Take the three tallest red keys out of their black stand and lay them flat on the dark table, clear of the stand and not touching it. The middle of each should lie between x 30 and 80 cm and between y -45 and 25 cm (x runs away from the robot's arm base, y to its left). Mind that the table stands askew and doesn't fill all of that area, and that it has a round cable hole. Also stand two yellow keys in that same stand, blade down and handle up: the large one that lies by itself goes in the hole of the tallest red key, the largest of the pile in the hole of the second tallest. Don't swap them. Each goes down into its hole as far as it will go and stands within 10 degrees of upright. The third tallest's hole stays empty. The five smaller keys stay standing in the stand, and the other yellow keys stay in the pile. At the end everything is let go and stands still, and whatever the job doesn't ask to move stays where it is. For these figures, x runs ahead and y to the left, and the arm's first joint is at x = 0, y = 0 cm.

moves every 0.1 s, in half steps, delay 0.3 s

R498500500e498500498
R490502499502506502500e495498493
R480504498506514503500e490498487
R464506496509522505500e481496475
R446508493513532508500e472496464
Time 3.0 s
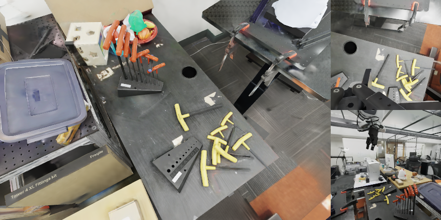C563 R553531362527596509570486430090e632451422

R429510491515540510500e461496453
R415514490519546512500e450496446
R403520488520552515500e441498440
R395526489524558515500e429500437
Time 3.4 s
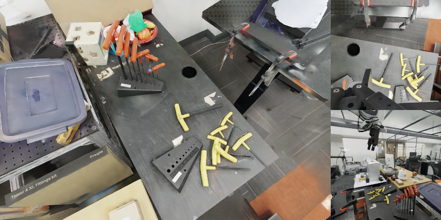C563 R550532362527596509562490423090e630451420

R386530490524564515500e419504434
R378536491524568515500e411510435
R372542492522572515500e401516437
R366550494522576515500e392522442
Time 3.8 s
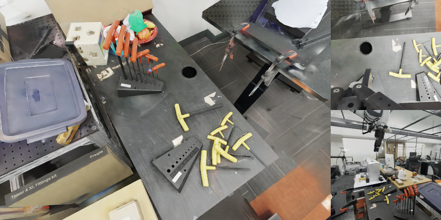C563 R538536361524597511540500408090e624451413

R363558497520578515500e385530450
R361564499520580515500e380536457
R361570503519582512500e377544465
R362576505515584512500e374550477
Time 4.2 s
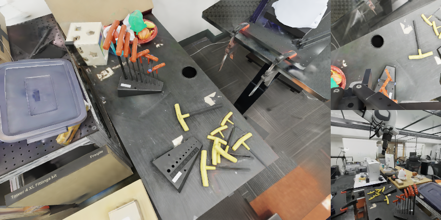C563 R522543360521597512505512401090e612452406

R362580509513586512500e375558487
R365584514511586509500e375564497
R369584516509586509500e380568506
R375586519505586507500e385572514
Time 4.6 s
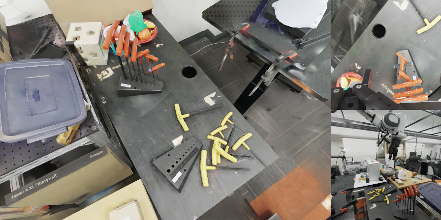C563 R504554362520597512463519409090e597458401

R378584521503584506500e392576523
R384582526501582506500e400578530
R390580529500582504500e407578535
R398576530498578504500e417578538
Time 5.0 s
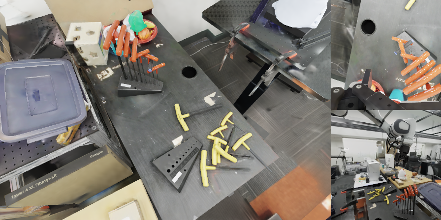C563 R487568365520598507428520434090e581466402

R406570531498576502500e424576541
R414564530496570501500e432574542
R420558528496564500500e443570539
R428550527496558500500e451564536
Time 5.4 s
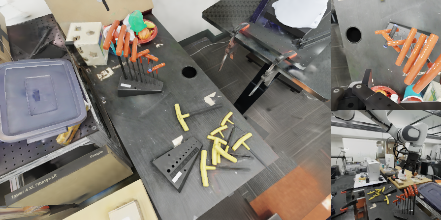C563 R473580371520598499407518468090e569476407

R437542524496552500500e460558533
R447534518496544501500e468548528
R456524513496534501500e475538523
R467514506498524502500e482528516
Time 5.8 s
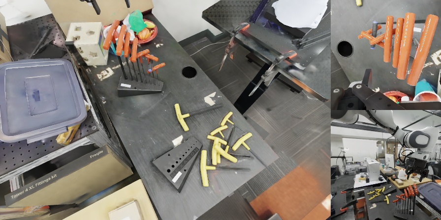C563 R463590378519598490402519502090e561485413

R478504501500514500500e489520509
R482500498500508500500
R486496496
R490496497
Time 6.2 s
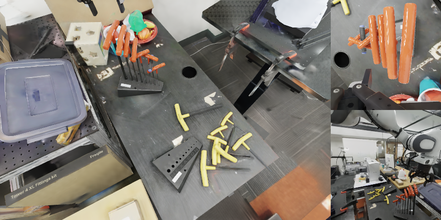C563 R459594380517598486403519515090e558489416

R492496499
R494498501
R496498501
hold
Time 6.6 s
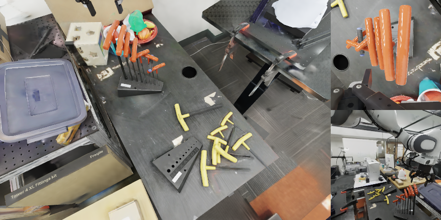C563 R458594379517598486403519516090e557490416

hold
hold
hold
hold
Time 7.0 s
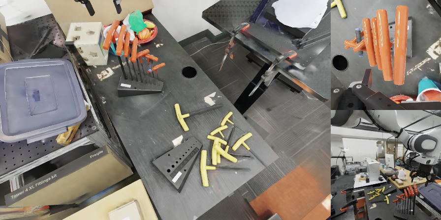C563 R457594379517598486403519517090e557491417

hold
R504506500500500500460
R504514500500498500460
R506520499500498500460
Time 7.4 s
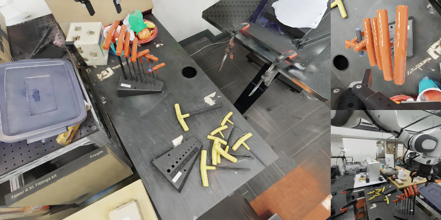C563 R457593379517598486403519517090e557491417

R508526499500498500460
R508532497500498502465
R508536497500498502475
R506530497500498504484
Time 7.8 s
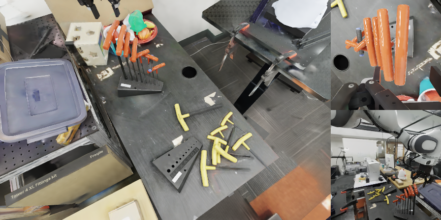C563 R457595379518597486403520516063e557491417

R504528497500498504493
R502524496
R502524496
R502524496
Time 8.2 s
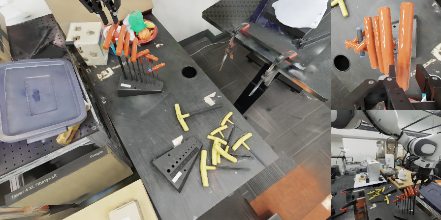C563 R459599379519597486404521516033e556493417

R502524496
R502524496
R502518498
R500514498
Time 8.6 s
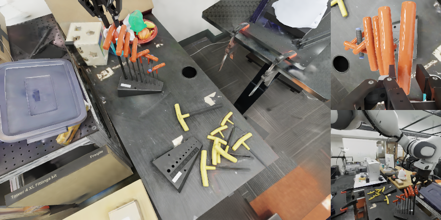C563 R459602379519597486404521516033e555494417

R500508500
R500506500
R500506500
R500506500
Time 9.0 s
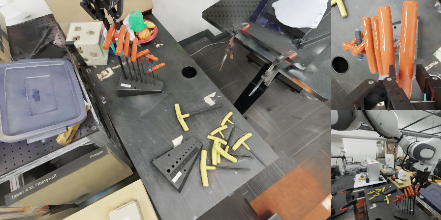C563 R459604378519597486404521516033e555495417

R502504500
R504500502
R503496504
R503494506
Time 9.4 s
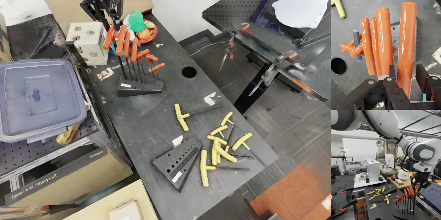C563 R459605378518597485403520516033e555494417

R503492506
R501494506
R502496502
hold
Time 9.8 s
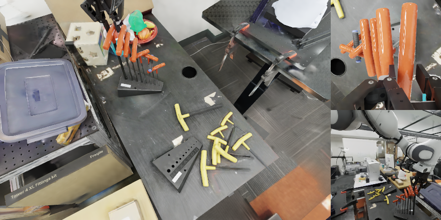C563 R459605378517597485403519516033e555494417

hold
hold
hold
hold
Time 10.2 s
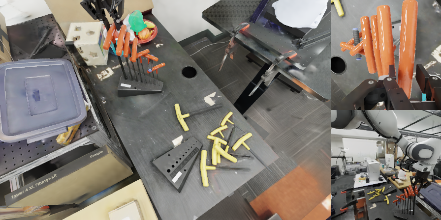C563 R459604379517598486403519516033e556493417

hold
R498500498500500500467
R498500500500500500467
R498500500500500500470
R498500500498500502479
R498498500500500502480
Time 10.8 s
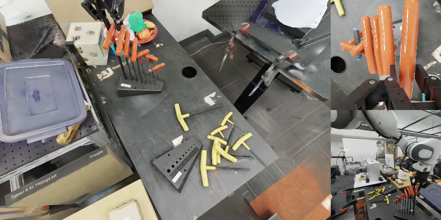C563 R460605378517598487403519515026e556493417

R498496500500502504480
R500490498499502506480
R502486498499502508490
R504478499499502508490
R504470499499502506490
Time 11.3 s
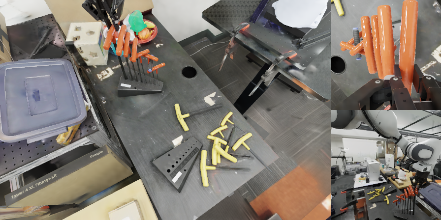C563 R460605378516598487403518515020e556493417

R508460499
R508450501500502504490
R508444501
R510440501
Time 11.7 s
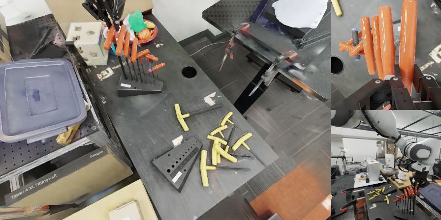C563 R460604378514598487402516515020e557491417

R506436501
R502434500496502498490
R504446500
R504460499497502496490
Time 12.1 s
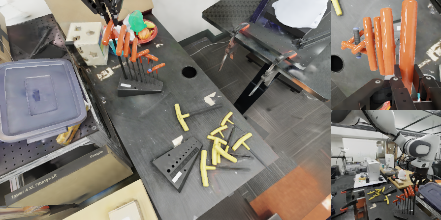C563 R459598378512599488402513515020e559487416

R504472497497502496490
R507480495497502494490
R507484495497502494490
R505482495497502494490
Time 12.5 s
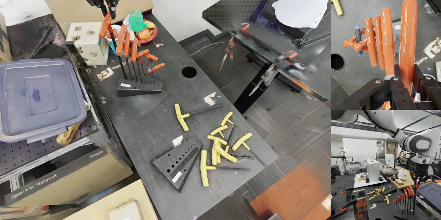C563 R459593379511599488402513515019e561485416

R503484494
R499488494
R499496496
hold
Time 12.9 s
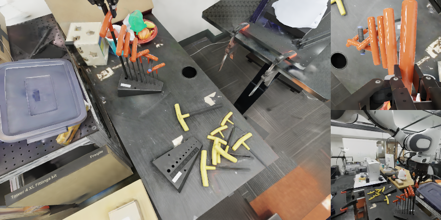C563 R460591379513598488402515515019e561485417

R498506498
R498506498
R498506498
R498504498
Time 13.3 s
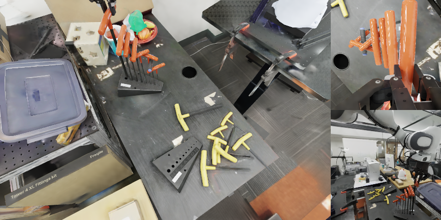C563 R460590378514598487402516515019e561485417

R498504500
hold
hold
hold
hold
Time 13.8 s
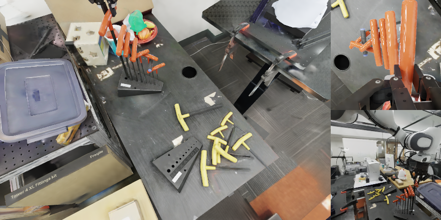C563 R460591378514598486403516516019e560486417

R488496484500492502490
R475494471500484502490
R466492431500462502490
R460496402502444502490
R485508389501438508490
R513520391500440514490
R542532421500448520490
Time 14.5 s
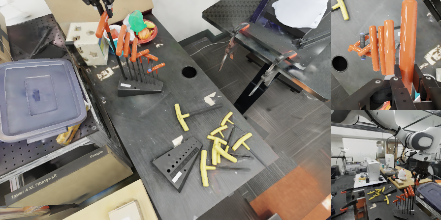C563 R458589373515598486402516508019e559488415

R558536451499456524490
R577540477499462526490
R597536496499466528490
R612532508498468530490
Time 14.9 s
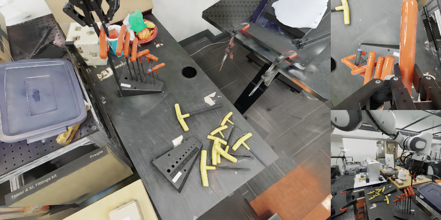C563 R459592354512598488402510482019e557491409

R623530515498470532490
R634530522498472534490
R642528527496472536490
R641530537495476538490
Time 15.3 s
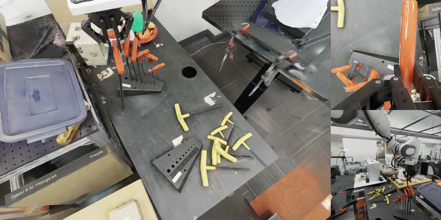C563 R468599348502599484405497469019e561484412

R636532545493480537490
R622536553493486537490
R608538560491490537490
R594538558491494537490
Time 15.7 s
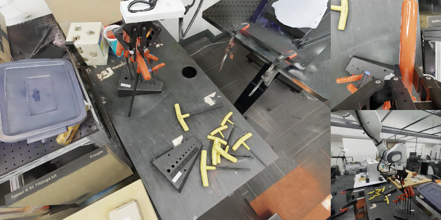C563 R483606348488597477410480460019e568476415

R585534549490496535490
R593544544501496510490
R602560543512496485490
R609586550522496464490
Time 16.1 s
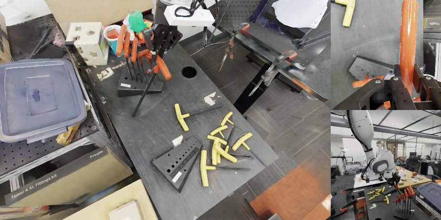C563 R497615355470591470418460459019e571473413

R614610556528498451490
R612632556528498451490
R607648551524498455478
R590664541519498464477
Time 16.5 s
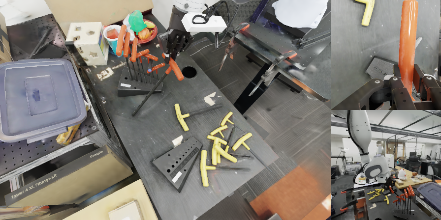C563 R507623360477594474416468457021e570474410

R576676534513496473476
R556674523510496483476
R537666515505496491490
R517644506
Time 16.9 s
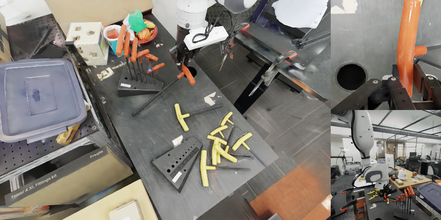C563 R520641367497599485411490455024e564481409

R506624503
R500594502
R498568502
R498542502
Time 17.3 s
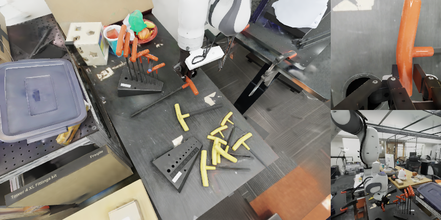C563 R526663369503599487411497455025e554497404

R501522504501496504490
R503510506502496502514
R505506509502496502510
R507506509502496502510
